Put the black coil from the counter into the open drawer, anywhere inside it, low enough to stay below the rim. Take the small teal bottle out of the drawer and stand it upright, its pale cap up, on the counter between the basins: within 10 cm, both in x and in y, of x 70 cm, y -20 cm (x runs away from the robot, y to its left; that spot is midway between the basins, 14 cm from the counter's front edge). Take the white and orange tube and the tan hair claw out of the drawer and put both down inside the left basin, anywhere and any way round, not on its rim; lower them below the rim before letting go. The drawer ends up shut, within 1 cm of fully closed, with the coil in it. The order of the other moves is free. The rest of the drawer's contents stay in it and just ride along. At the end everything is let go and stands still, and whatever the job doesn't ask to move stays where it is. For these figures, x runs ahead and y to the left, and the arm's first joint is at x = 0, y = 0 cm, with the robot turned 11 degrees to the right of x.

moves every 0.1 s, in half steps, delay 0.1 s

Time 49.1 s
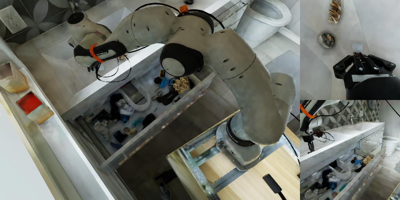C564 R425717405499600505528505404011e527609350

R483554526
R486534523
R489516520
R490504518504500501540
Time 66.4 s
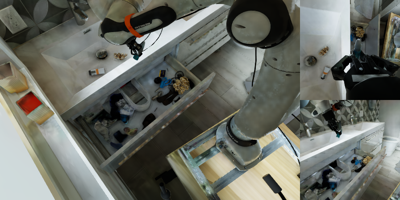C564 R486678402536593510565483426027e560569343

R516512578520494486490
R519512583523494486490
R523510596528492483490
R514512576521494487490
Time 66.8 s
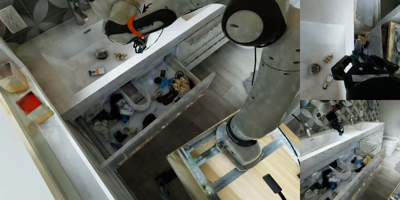C564 R491678413542589520566486426027e558571345

R516514578523494486490
R516512583524494484490
R520512596525492483490
R513512575520494486490
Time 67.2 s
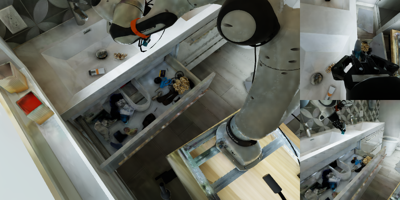C564 R496678424547583530567489426027e557573347

R513514578521494487490
R516512583524492484490
R519512595528492483490
R512514576521492487490
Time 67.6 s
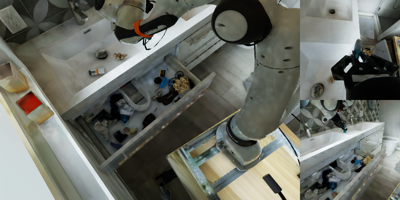C564 R501678435552576539567492426027e556575349

R510516578521492487490
R512514585523490486490
R514514596527490484490
R507516578521492487490
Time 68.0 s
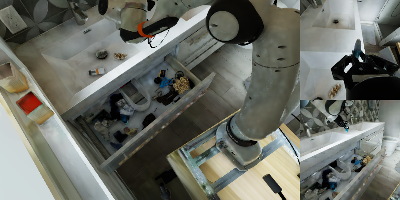C564 R506678446556567548568495427027e554577351

R506518579521490487490
R507518586523490486490
R512516596525488486490
R504520578520490489490
